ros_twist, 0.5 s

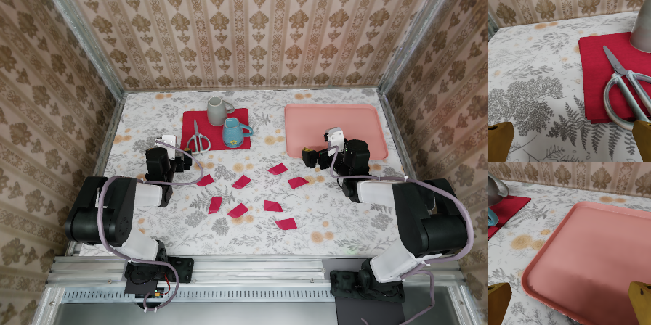R 420 -175 94, 81 43 -41, 45 -89 -4, 93. L 381 338 71, 89 16 -43, 13 -99 -12, 93. Camera -93 20 851, 49 6 -87, 8 -100 -2

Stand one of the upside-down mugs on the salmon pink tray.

right_twist: {linear: {x: 0.029, y: 0.109, z: 0.006}, angular: {x: -0.01, y: 0.00, z: 0.46}}
right_gripper: {position: 0.093}
left_twist: {linear: {x: 0.000, y: 0.000, z: 0.000}, angular: {x: 0.00, y: 0.00, z: 0.00}}
left_gripper: {position: 0.093}
